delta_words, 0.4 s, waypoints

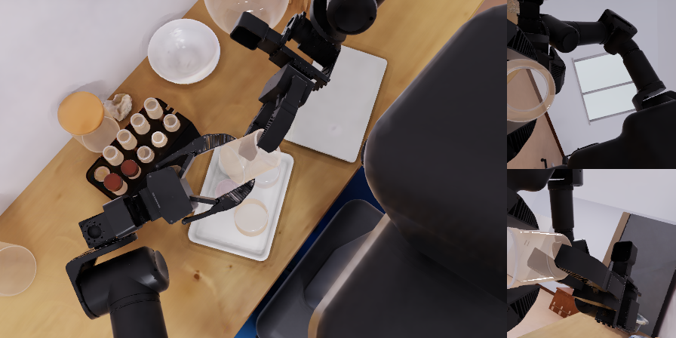R 3 687 204, -41 -14 -90, -42 91 5, 63. L -14 678 190, 90 -16 40, 43 25 -87, 63. Camera 951, 0 97 25, 100 0 0

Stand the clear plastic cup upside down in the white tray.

R near 1 tipaway 0 open 22 L right 0 tipaway 0 close 15
